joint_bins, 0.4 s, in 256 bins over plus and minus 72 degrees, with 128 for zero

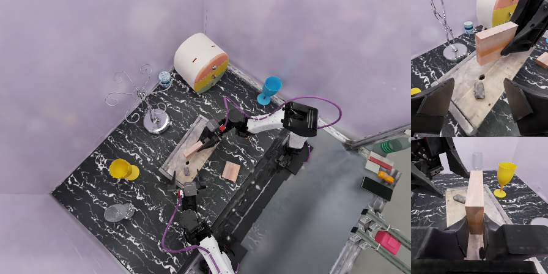R joints 26 103 48 63 -50 3, 351 14 197, 24 97 7, 97 -24 5, 21. L joints -17 66 24 40 28 3, 320 126 202, 71 -71 -3, -71 -71 -4, 90. Camera 207 161 1056, 16 -23 -96, -79 -62 1

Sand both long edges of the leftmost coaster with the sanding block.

128 129 125 132 131 129 0 127 129 126 133 125 126 254
